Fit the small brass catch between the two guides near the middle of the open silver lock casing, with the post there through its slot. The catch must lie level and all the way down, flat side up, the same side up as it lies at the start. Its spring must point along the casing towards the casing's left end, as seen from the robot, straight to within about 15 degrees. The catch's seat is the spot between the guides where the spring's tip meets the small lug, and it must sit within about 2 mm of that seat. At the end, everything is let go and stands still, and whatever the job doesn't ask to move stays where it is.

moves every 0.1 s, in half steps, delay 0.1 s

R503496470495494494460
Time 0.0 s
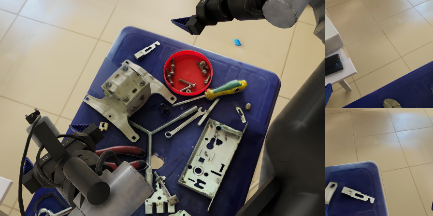C564 R506704421430558542551498586104e606670354 L436707337446558561575499566103e521672250

R506492439493488489460
R503488435493486491460e527492527
R506490437493486491469e532490541
R507490431495484486482
R501488430493486489494
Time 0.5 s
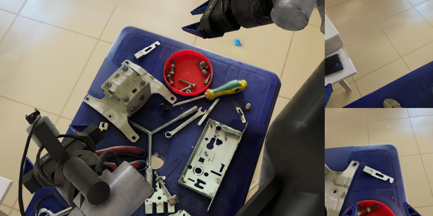C564 R508703405433568530540500591041e609669358 L436707337446558561575499566103e521672250

R501486434493486491500e503494530
R503486429493486489500e502494536
R503486433495484488500
R501486432493484491500
R505488431493486489500
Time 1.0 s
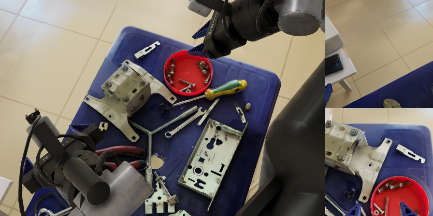C564 R509700387438577517529503596041e607669363 L436707337446558561575499566103e521672250

R503488431495486488500e477498527
R501486432495486488500e473496535
R503488433495486488500
R502488438495486490500
R500492458497492494500e479494528
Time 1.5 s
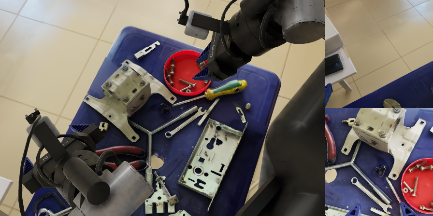C564 R511698370446584505518505598041e601669368 L436707337446558561575499566103e521672250

R499492468497494494500e482490540
R503494470499492494500
R501494470498492496500
R501496474498494496500e483490528
R500496480498496496500e484486538
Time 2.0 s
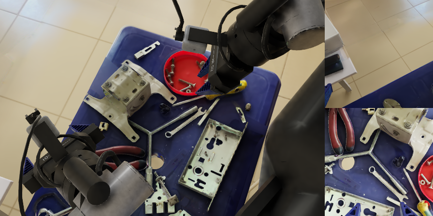C564 R512697362450587500514508599041e596667373 L436707337446558561575499566103e521672250

R501496486
R501498488500498498500
R501498486500496496500e485486528
R498496484e484482538
R499498492
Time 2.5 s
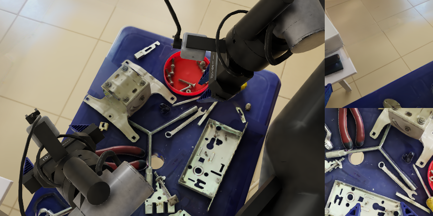C564 R512696359452588499511508599041e593665379 L436707337446558561575499566103e521672250

R501500494
Re497494510
Re497494510
hold
hold
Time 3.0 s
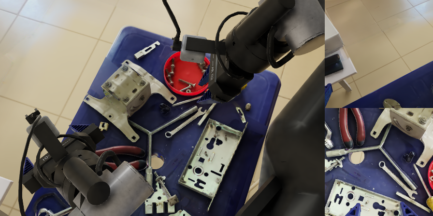C564 R512696358453588499511507599041e593663382 L436707337446558561575499566103e520671250

hold
R508500523500502502500 L516506516493514495460
R517500549502504504500 L534514533485528490460
R522500562502508504500e555470543 L536518538483532490460e414486485
R522500560502508504500e557464544 L536522536483532490463e411482491
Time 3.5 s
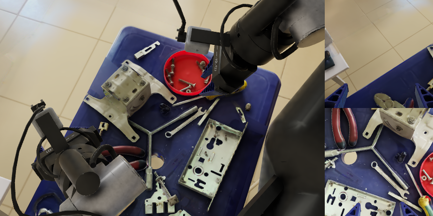C564 R514696365450587500513507599041e599661385 L442709342460565564584499554058e512670251

R522500562504508504500 L533530531479534490475
R524500558503508506500 L534532535479534492490
R524500560503508506500 L529534531479532494500
R524502562502508504500e556468514 L529538527479532494500
R522500562502508504500e552468513 L525542524479532494500
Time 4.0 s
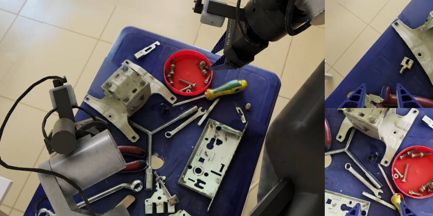C564 R520695380446584505519506598041e613653391 L450718350484579559596500526033e495666255

R524502562504508504500 L522546522479532496500
R524502556504508504500 L518544518480530498500
R521502548502508502500 L515538512482524498500
R516502541502506502500 L511530509486520499500
R508502523 L509518507492512499500
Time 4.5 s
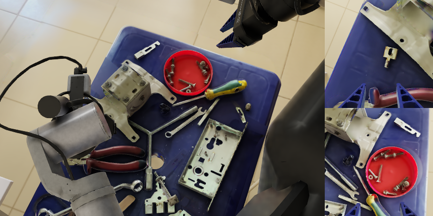C564 R524695393444582511525504597041e624647392 L455728354499588547600500501033e486663265

R510502517 L507516505494508501500
R508500519500502502500 L507516505494510501500
R508502523 L507516505494510501500
R508504517502504500500 L504512504494508501500
R508502517 L506512503494508499500
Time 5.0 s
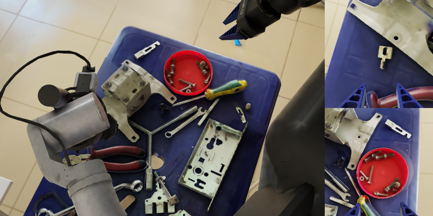C564 R526695397443581513526503596041e627645392 L456732355502591542600500493033e484661270

R507500513 L506512503496508498500
R508500515 L504512504496508500500
R506502516500502500500 L504512504496506500500
R505502510 L502506504
R503502506
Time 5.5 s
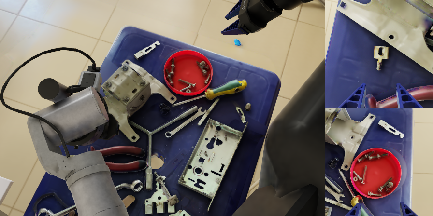C564 R527695400443581513527503596041e628644392 L457734355504592539599500488033e483660274

hold
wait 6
L501520514500506500500
L503538526500510500500
L502530518498506500500
L499526512498504500500
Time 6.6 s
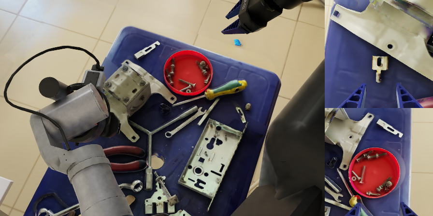C564 R527696400443581514528503596041e629644392 L457739359506592539599500483033e483659278

L499528512
L503528510498504498500
L500516504
L498512504
L500514504
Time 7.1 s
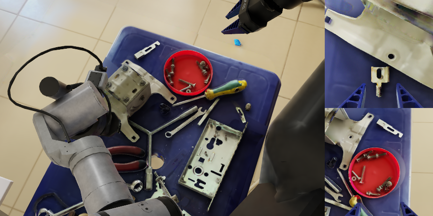C564 R527696400443581514528503596041e629644392 L457744362508592538598500481033e483658284

L503514506e492494505
L500512504e490492503
L496508498
L498510500
L498510504
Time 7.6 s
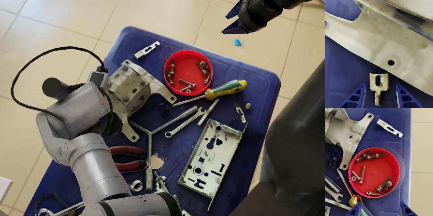C564 R527696400443581514528503596041e629644392 L458747363508592538598500480033e483657286

L500510502
L500506500
hold
hold
hold
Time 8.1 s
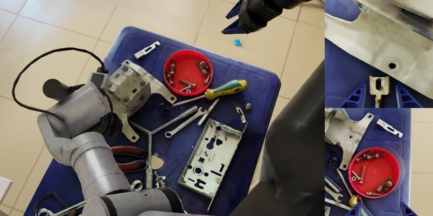C564 R527696400443581514528503596041e629644392 L458748363508592538598500481033e483656287

hold
L500500500500500500474
L500500500500500500474
L500500500500500500487
L500500500500500500491
L500500500500500500491
